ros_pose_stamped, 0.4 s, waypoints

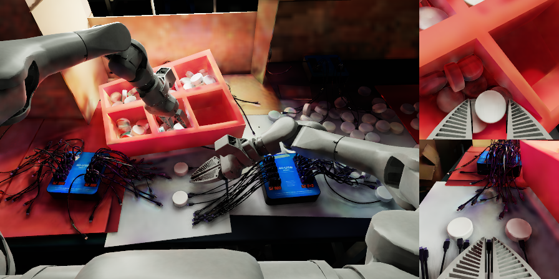R 457 21 31, -4 81 -59, 100 5 0, 8. L 633 74 101, 19 -27 -94, -39 -90 18, 56. Camera -34 -32 801, 65 0 -76, -2 -100 -2
right_pose: {position: {x: 0.4568, y: 0.0205, z: 0.0308}, orientation: {x: -0.615, y: -0.645, z: -0.311, w: 0.329}}
right_gripper: {position: 0.0080}
left_pose: {position: {x: 0.6331, y: 0.0744, z: 0.1007}, orientation: {x: 0.968, y: -0.188, z: 0.123, w: 0.115}}
left_gripper: {position: 0.0563}

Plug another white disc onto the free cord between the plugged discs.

right_pose: {position: {x: 0.4574, y: 0.0215, z: 0.0334}, orientation: {x: -0.617, y: -0.643, z: -0.313, w: 0.328}}
right_gripper: {position: 0.0000}
left_pose: {position: {x: 0.6345, y: 0.0715, z: 0.0984}, orientation: {x: 0.968, y: -0.187, z: 0.125, w: 0.116}}
left_gripper: {position: 0.0579}
